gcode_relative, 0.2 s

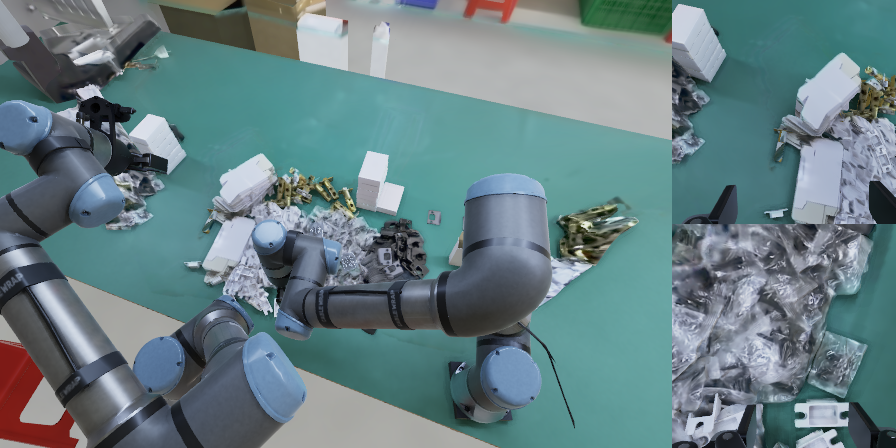R 238 143 83, 0 1 -100, -100 -7 0, 66. L 376 428 439, 49 -2 -87, -3 -100 1, 88. Camera -142 -27 1057, 53 3 -85, 3 -100 -2

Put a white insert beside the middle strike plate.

T1 G91 G1 X-3.4 Y5.1 Z-7.1 A-0.2 B0.0 C0.0 S65.6
